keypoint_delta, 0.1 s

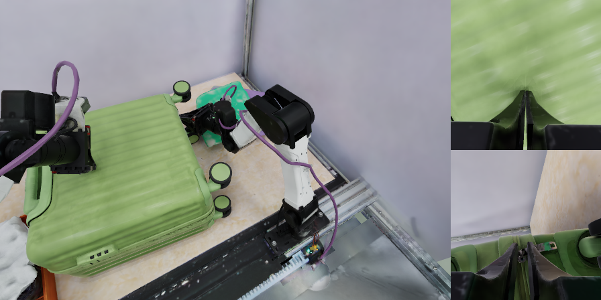R -152 627 616, -75 17 64, 12 99 -12, 12. L -320 484 322, 0 79 61, 100 0 0, 0. Camera 753, 0 80 60, 100 0 0

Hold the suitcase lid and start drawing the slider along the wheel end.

R500495490520507519518493521 L500512501500507490500507490
